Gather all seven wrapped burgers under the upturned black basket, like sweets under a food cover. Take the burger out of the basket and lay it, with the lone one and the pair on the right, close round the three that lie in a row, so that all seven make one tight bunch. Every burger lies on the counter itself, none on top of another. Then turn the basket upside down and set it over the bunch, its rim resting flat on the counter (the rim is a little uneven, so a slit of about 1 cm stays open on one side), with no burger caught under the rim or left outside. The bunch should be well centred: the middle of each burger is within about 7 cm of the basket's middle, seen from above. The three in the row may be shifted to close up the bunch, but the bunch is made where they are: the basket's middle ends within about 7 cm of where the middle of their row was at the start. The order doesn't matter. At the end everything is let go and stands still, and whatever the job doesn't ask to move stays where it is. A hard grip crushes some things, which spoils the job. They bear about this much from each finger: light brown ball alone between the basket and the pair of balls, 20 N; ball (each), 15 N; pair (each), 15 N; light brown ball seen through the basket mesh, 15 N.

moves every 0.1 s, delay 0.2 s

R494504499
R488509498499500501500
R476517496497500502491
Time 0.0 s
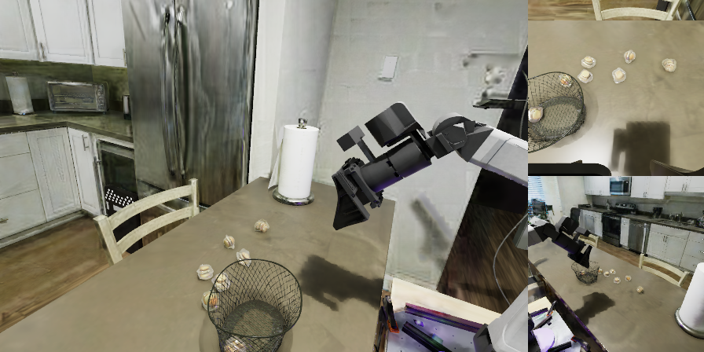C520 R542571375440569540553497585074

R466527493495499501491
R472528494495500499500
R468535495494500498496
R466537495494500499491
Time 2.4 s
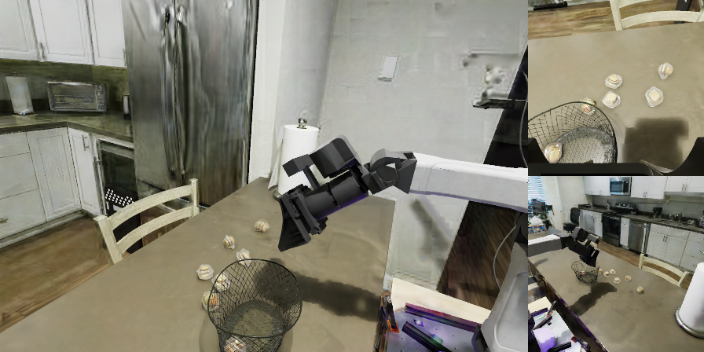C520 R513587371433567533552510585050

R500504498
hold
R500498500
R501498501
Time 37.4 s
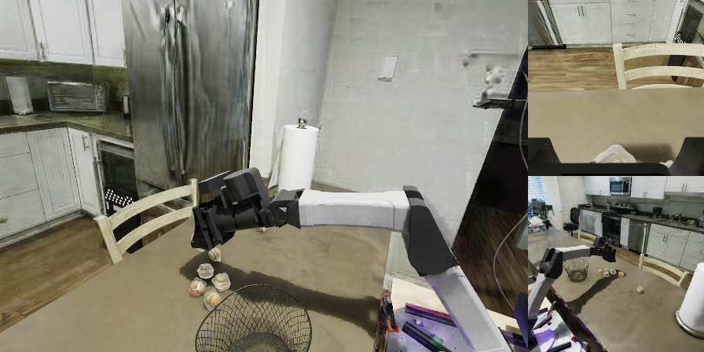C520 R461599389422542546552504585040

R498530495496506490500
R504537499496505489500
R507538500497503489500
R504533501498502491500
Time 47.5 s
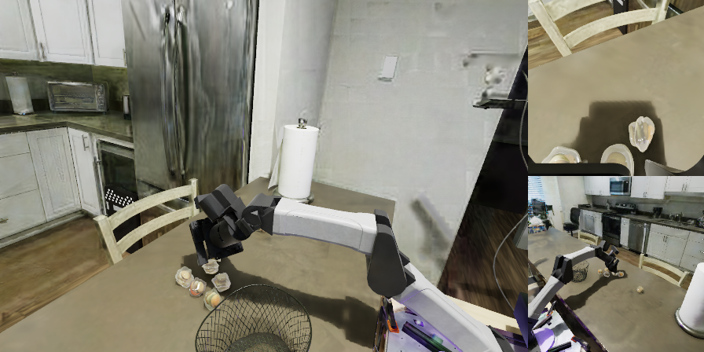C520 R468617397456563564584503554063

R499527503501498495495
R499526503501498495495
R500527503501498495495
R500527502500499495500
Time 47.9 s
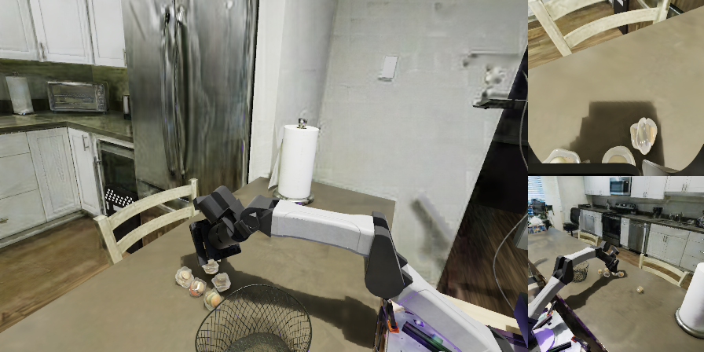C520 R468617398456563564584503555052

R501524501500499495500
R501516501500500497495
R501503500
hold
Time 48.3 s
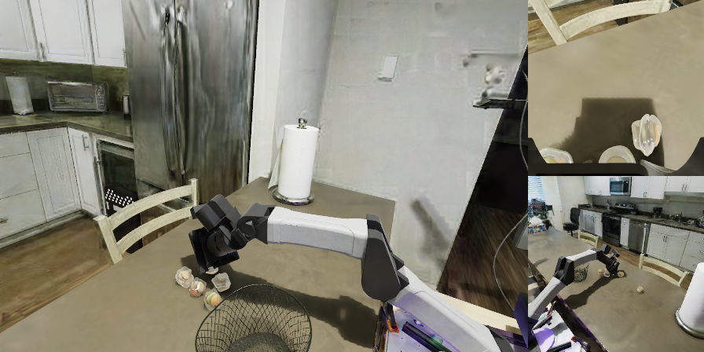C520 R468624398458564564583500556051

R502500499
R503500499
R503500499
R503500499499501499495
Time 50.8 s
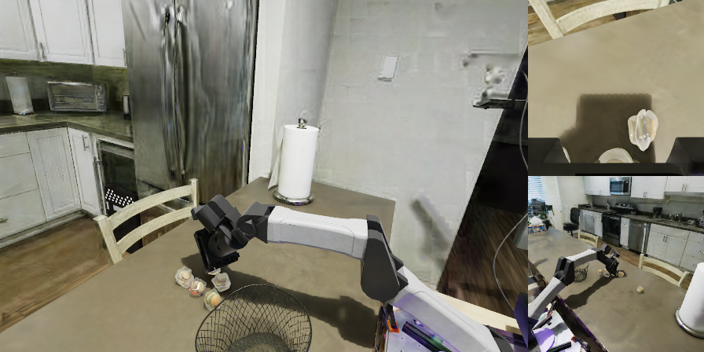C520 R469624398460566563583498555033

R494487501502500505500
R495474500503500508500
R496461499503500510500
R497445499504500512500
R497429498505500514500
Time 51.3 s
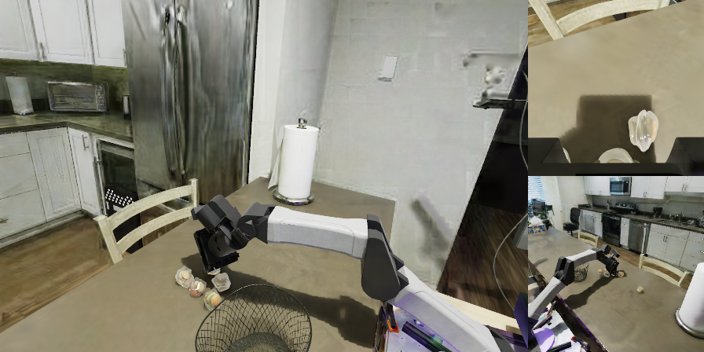C520 R469624398459566563583498555033

R494417492506494517500
R494421492506494516500
R493429494506495515500
R487428491507491516500
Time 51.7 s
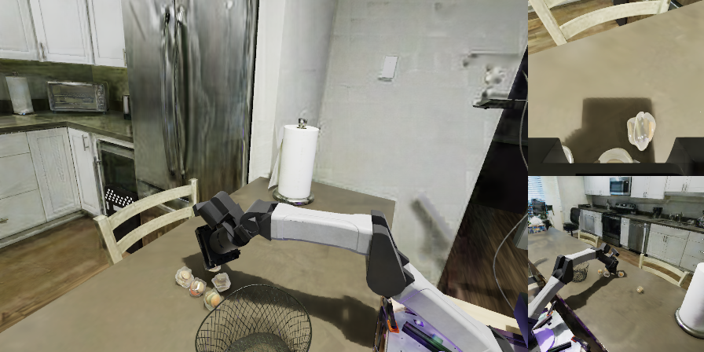C520 R470620397457564563583500556033

R485440484507484514500
R483444477507478513500
R480444473508474513500
R476443471509472514500
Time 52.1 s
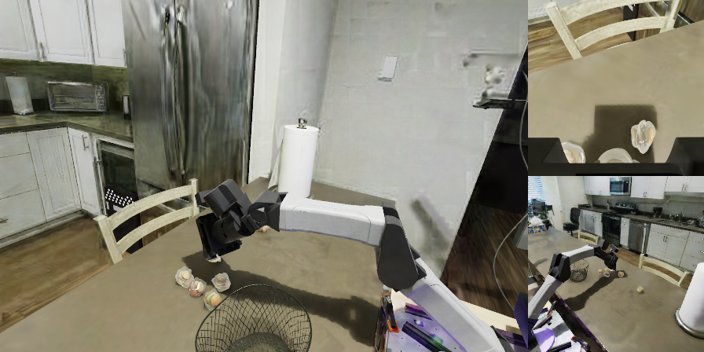C520 R469613395448562559577502564033

R475443468509471514500
R475444466509470514500
R476445464509469514500
R477446463509469514500
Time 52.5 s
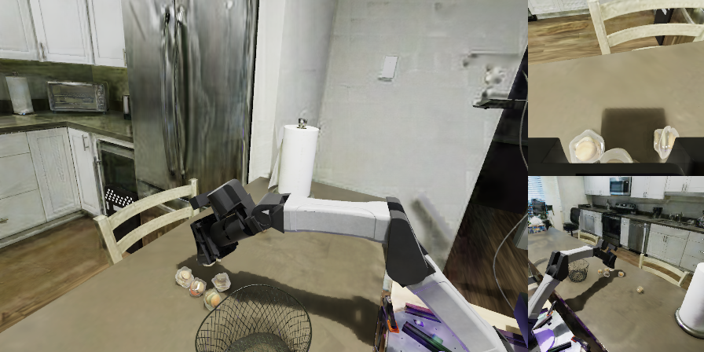C520 R465612388434560546559503581033

R478450463509469513500
R478453463509470513500
R477466464508472510500
R476479466507474508500
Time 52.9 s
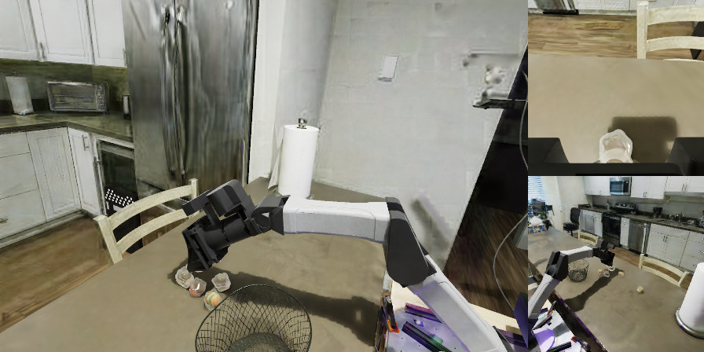C520 R461612380423558528536503593033

R478494474505480506500
R483515480503486501500
R488527486502492498500
R489526489502494499500
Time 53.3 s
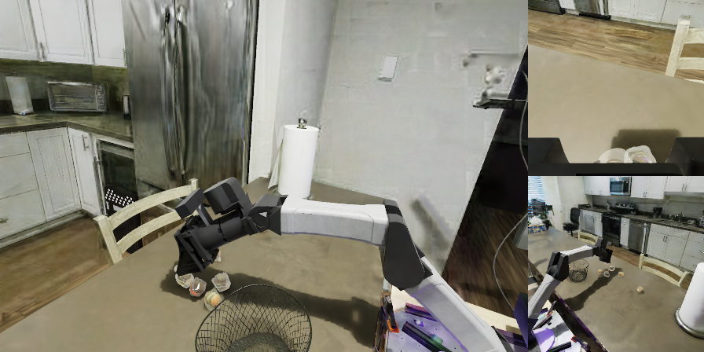C520 R457612374418556514518501598033

R490508490502496501500
R490498490503496503500
R489494491503496504500
R490494491503497504500
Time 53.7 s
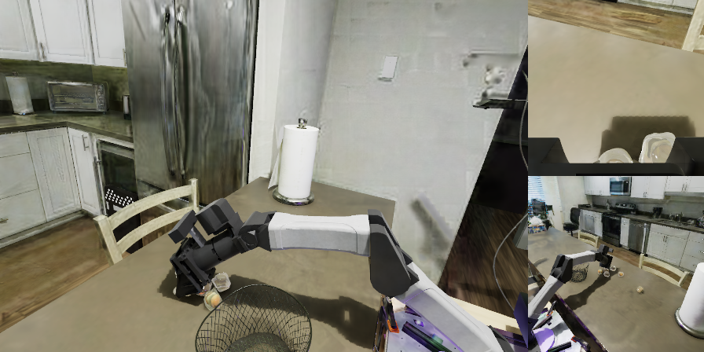C520 R457624374422561511516502599033

R490497491502497503500
R490501490502497503500
R490502490502497502500
R491503490502497502500
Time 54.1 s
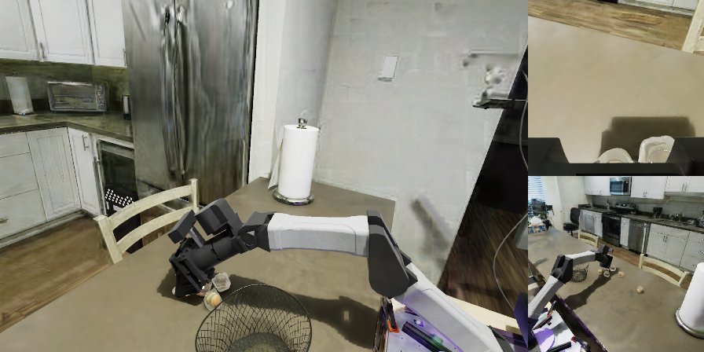C520 R456624374421561511516502599033

R492503490502497502500
R494504489502497501500
R494504489502497501514
R494503489502497501500
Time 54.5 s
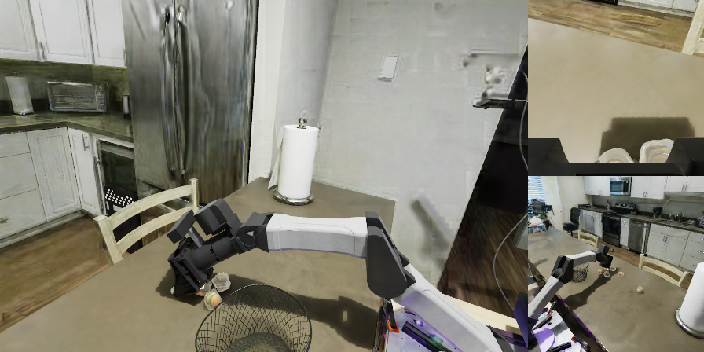C520 R455624374421560512516502599033

R494503490502497501500
R495503493502498501495
R495500492
R496498493
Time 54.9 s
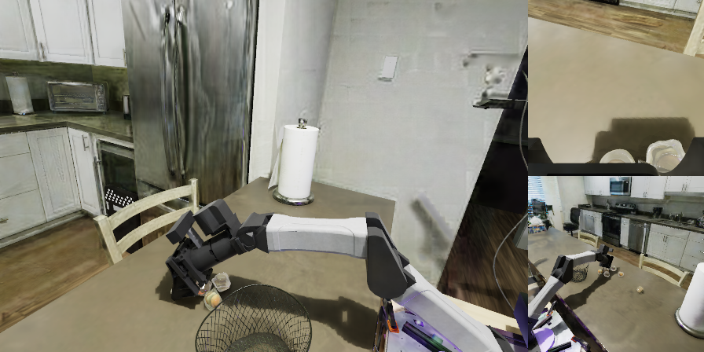C520 R455624374421560511515501599046

R497494493
R497490494
R499490495
R502491497
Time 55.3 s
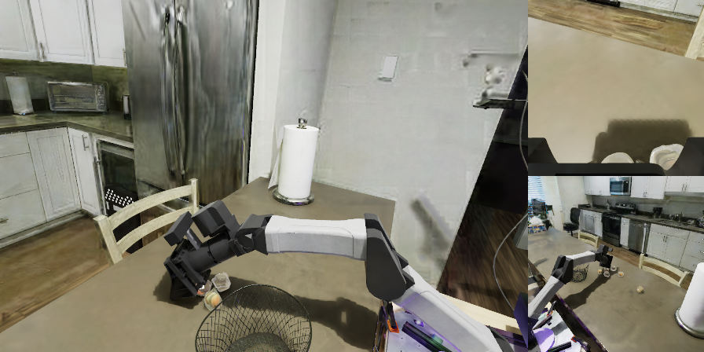C520 R454624373420559511514500599043

R504491498
R504491498
R504491498
R504491498
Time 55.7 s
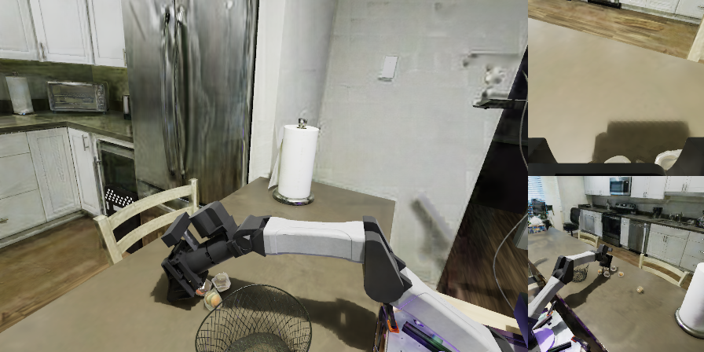C520 R453624372420558511513500599043

R504491499
R503491498
R502491499
R501491499
R500492499
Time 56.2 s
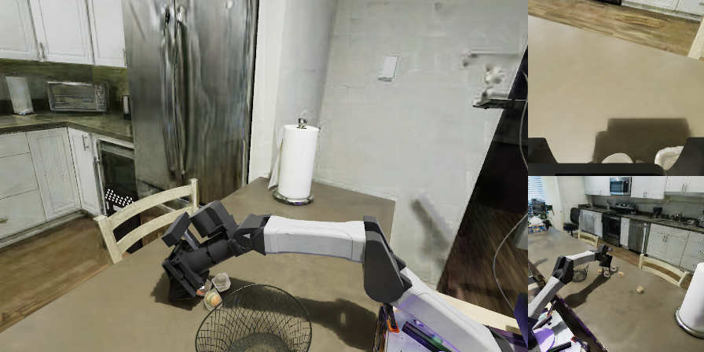C520 R454624372421560510513500599043

R500492500
R500492500
R500492500
R499492500
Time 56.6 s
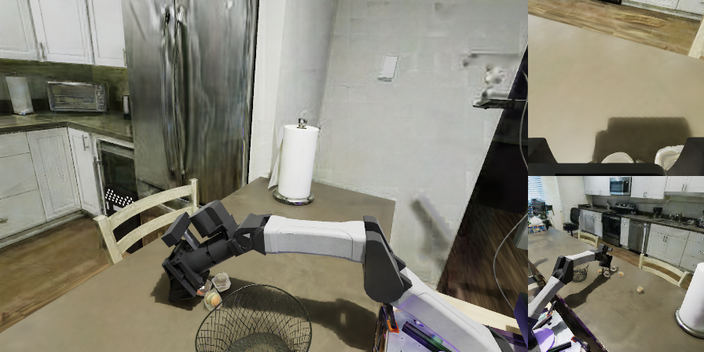C520 R454624372421560510513500599043

R499493500
R499493500
R499493500
R499493500
R499493500
R499493500
R499493500
R499493501
R499494501
R499495501
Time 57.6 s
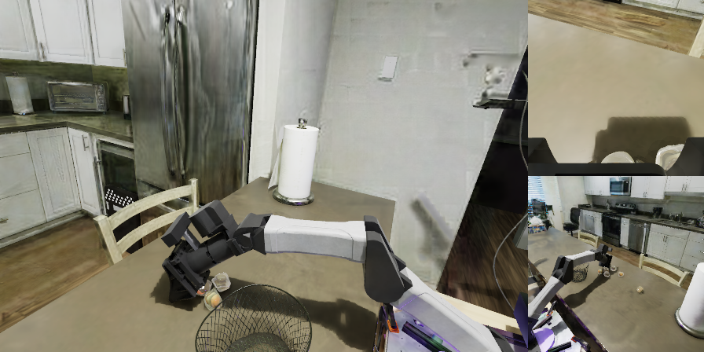C520 R454624371421560510513500599043

R499497501
hold
R499503501
R499504501
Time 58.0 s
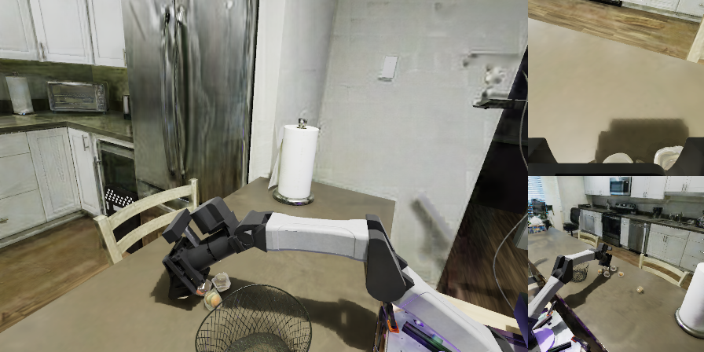C520 R454622371420559510513500599043

R499504501
R499503501
R499503501
R499503501
R499503501
R499503501
R500497501500500501506
R500490501501500502506
R501478501501500504508
R502466501502500506500
R504450503502500509508
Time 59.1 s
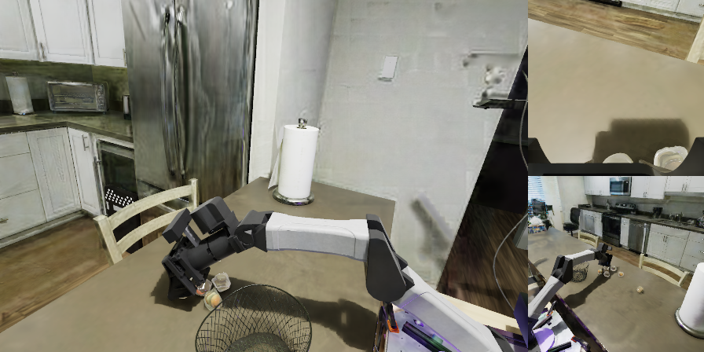C520 R454621371420559510513500599050

R505439505503501511505
R511446517502504508506
R518459529501507504500
R521477533500509500500
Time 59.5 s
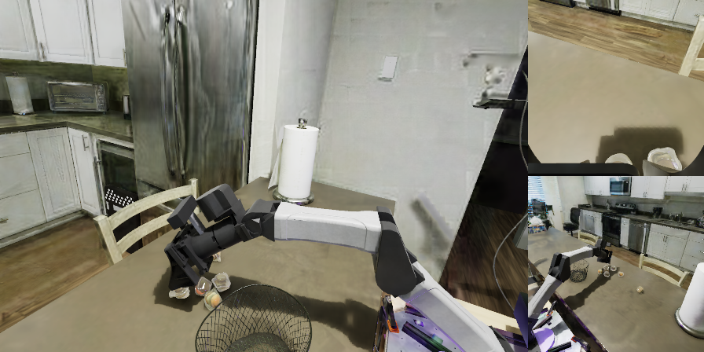C520 R456607371416553511513499599058

R527494543499512496500
R533505547497513492500
R536510547496514490500
R538509546496515489500
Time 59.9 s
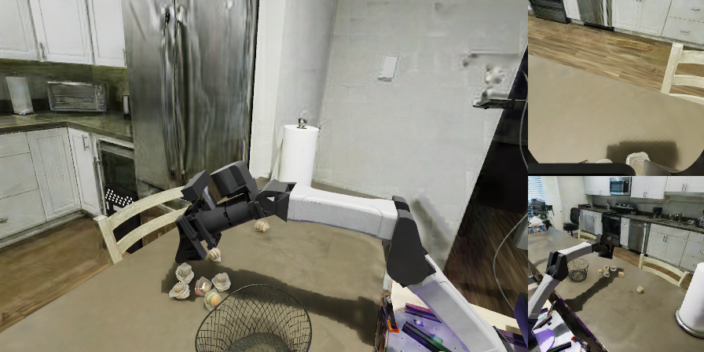C520 R459599378415550516518499598060

R540506545496515489500
R539502541496514490500
R530497530498511493500
R525497526498510494500
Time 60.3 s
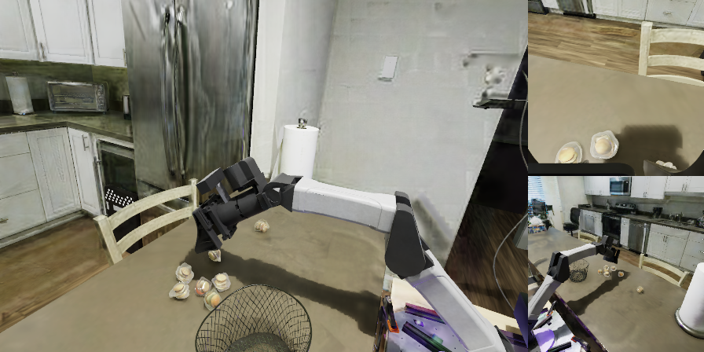C520 R467603392421557524529500596060

R523500522498509493500
R522502522498508493500
R520508520497507493500
R520519521497508491500
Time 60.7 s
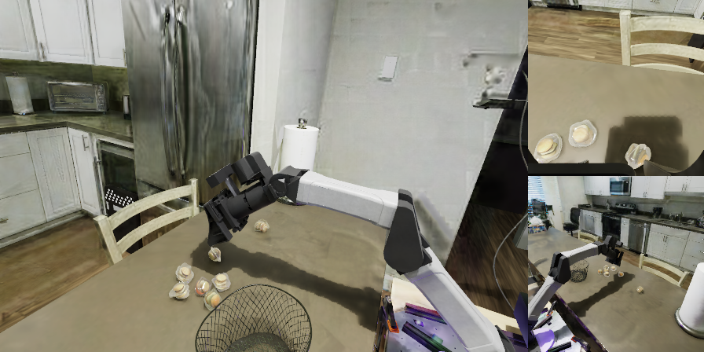C520 R473601398425560529536500593060

R519525519496507490500
R515528515496506491500
R511532511496505491500
R510539509495505490500
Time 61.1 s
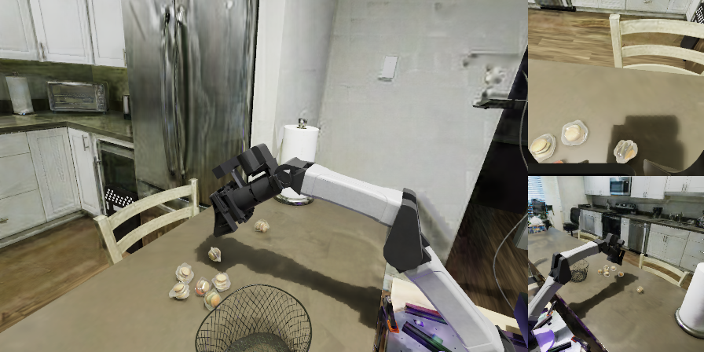C520 R476597402427560531539500592060

R510541509495505489500
R510543510495504489500
R509541510496504490500
R509536510496504491500
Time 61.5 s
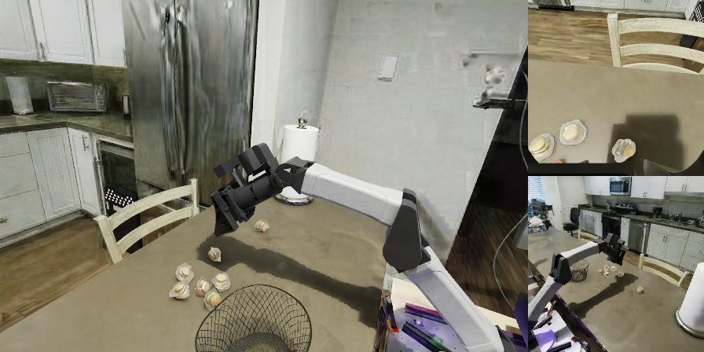C520 R476598402428561532540500592060

R509531510497504492500
R509531510497504492500
R509531510497504492500
R509531510497504492500
R509529508497504492500
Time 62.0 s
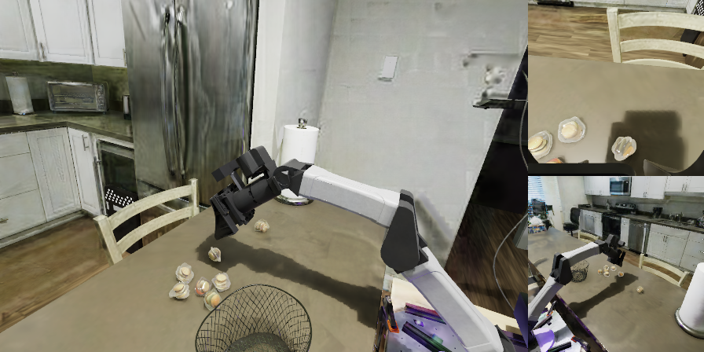C520 R476600403429563531540500592060

R507522505497503494500
R504510502498501497500
R500498499
R497492499
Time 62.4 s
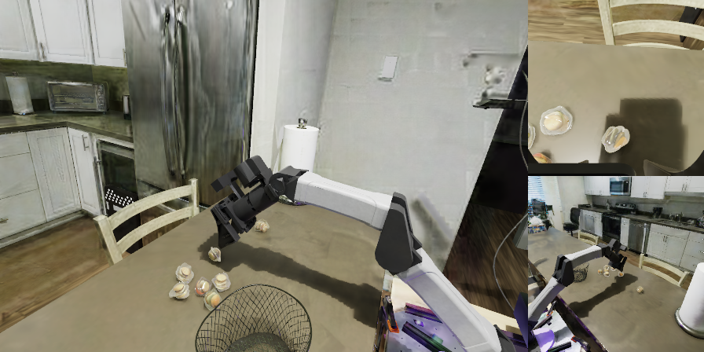C520 R479609405435569532543500590060

R497491499
R497491499
R497493499
R497493499
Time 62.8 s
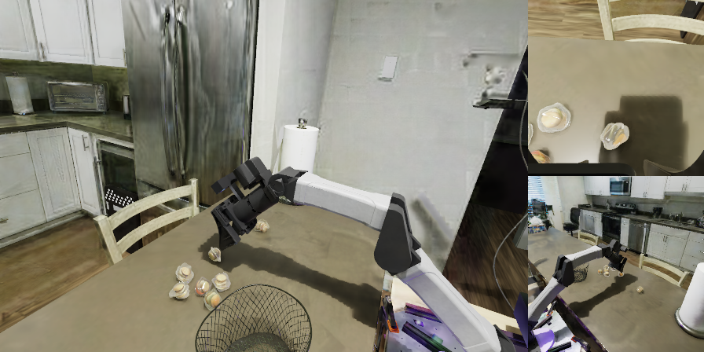C520 R479610405436570531544500590060

R498493499
R498494500
R498495500
R498495500
R499496500
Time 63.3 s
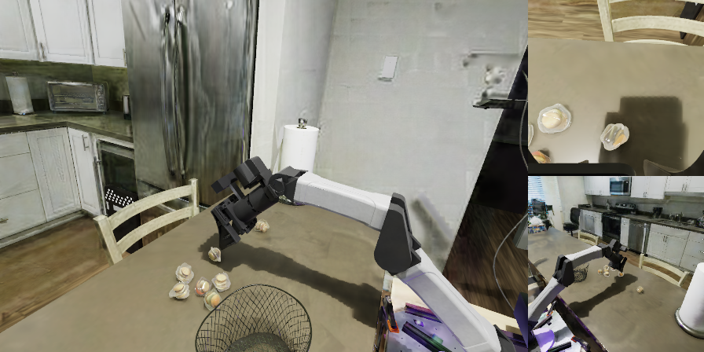C520 R479609405435569532544500590060

R499497499
R499496500
R499497500
R499497500
R499497500
R499497500
R499497500
R499497500
R499497500
R495504501501500502500
R490512503
R486521504502500503500
R484527505502500503500
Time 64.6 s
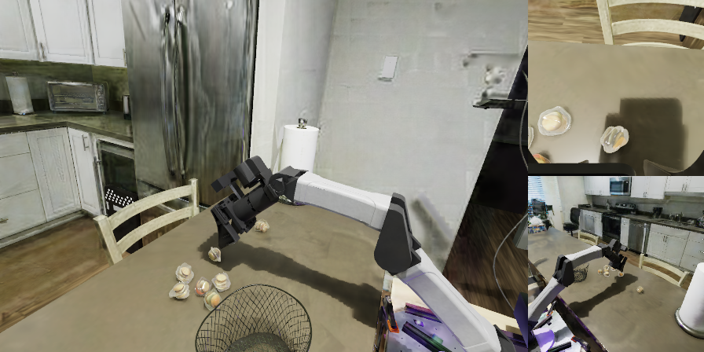C520 R478609406434568532544500590060

R488529504
R489526503501501501500
R487525503
R489532502500501500500
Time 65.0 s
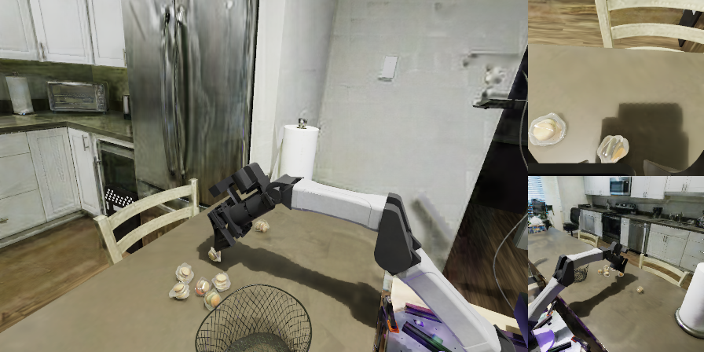C520 R474612408431564534544499590060

R492532500
R493538499498500497500
R494539498498500496500
R494542499498500495500
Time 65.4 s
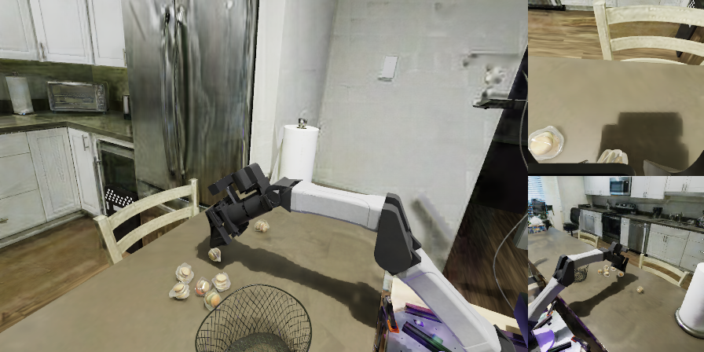C520 R472611409428560535544499590060

R496545497497500494500
R497547497497500493500
R496545497497500494500
R496542497498500494500
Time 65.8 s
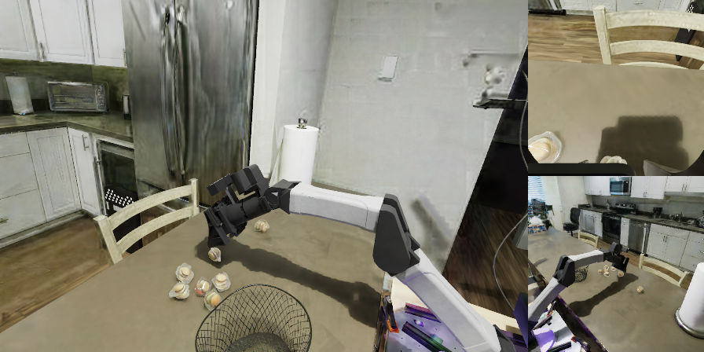C520 R470613410427558536544499590060

R497541496498500494500
R498539496497500494495
R499537495497500494495
R499537495497500494495
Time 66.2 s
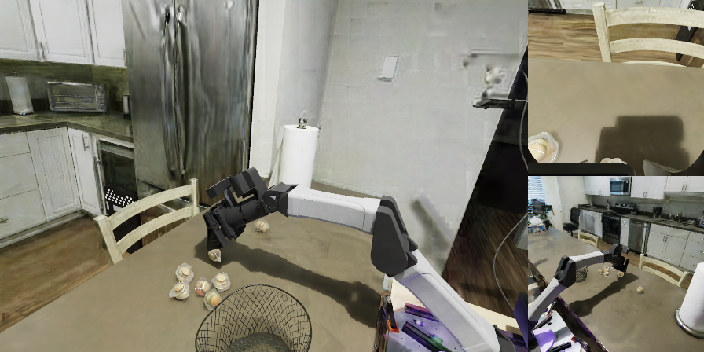C520 R469614410427558536544499590059

R499537495497500494496
R499538495497500494495
R500535495497500494500
R501525495498500495500
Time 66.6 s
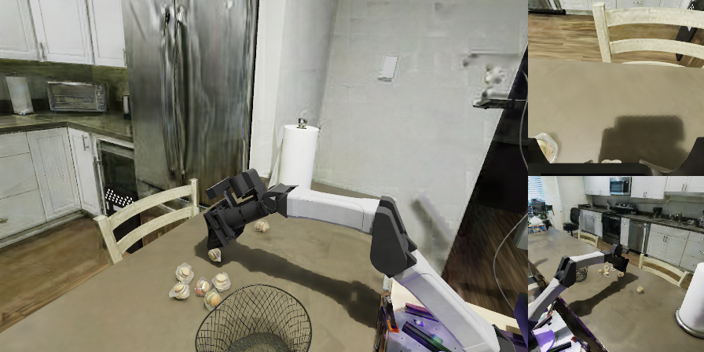C520 R469617410427559536544500590046

R501511496
R501499498
R502496500
R502497500500500500495
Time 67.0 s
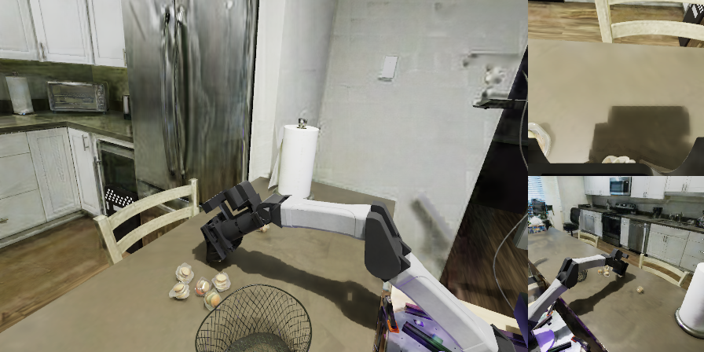C520 R469624409430563534544500590050

R502497499500500500495
R502497499500500500495
R502498499500500499495
R503498499500500499495
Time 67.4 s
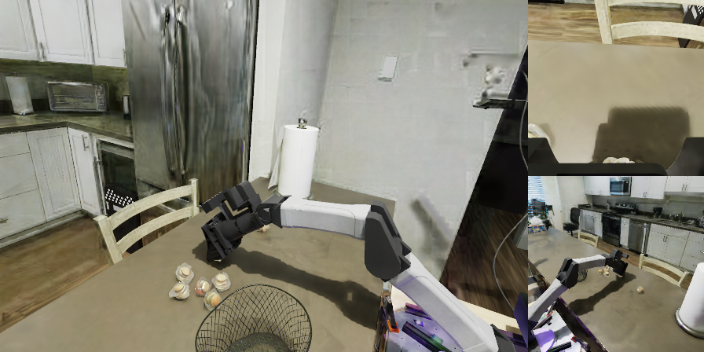C520 R469624409430562535544500590042

R503498499500500499495
R503498499500500499495
R503498499500500499495
R503498499500500499495
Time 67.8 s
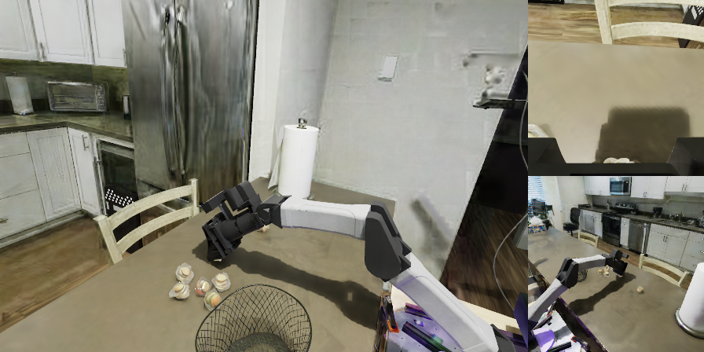C520 R469624409429562535544500590033

R503498499500500499495
R503499500500500499495
R503498500500500499495
R503499501500500499495
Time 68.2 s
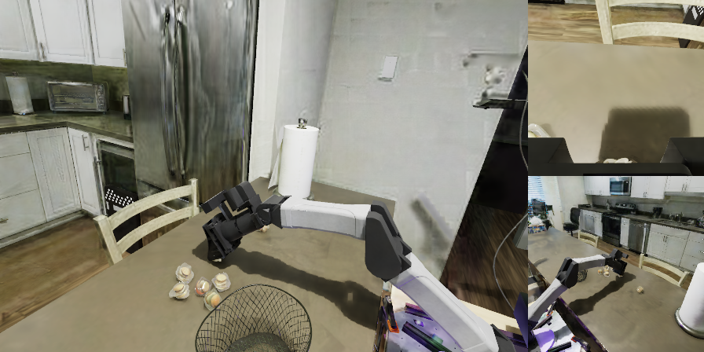C520 R469624409429562534544500590029

R502499500500500499495
R503499501499501499507
R503499500
R502499500
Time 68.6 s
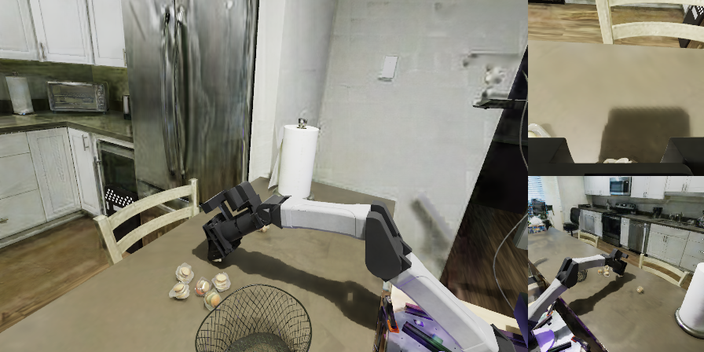C520 R469624409429562534543500590028

R502499501
R501499501
R501498501
hold
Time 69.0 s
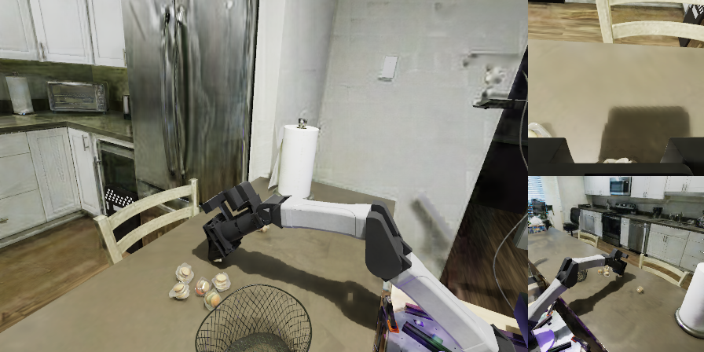C520 R469624409430562534544500590028

R499498502
R498498502
R497498502
R497498503
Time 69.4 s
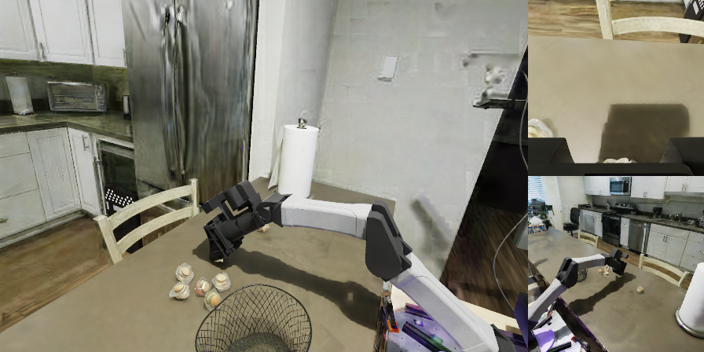C520 R470624408431564534544500590028

R497492502502500503500
R498486502502500504500
R498473502503500506500
R499461501504500508500
R500446501505500510500
R500433501506500513500
R498429494507496513500
R498431487507492512500
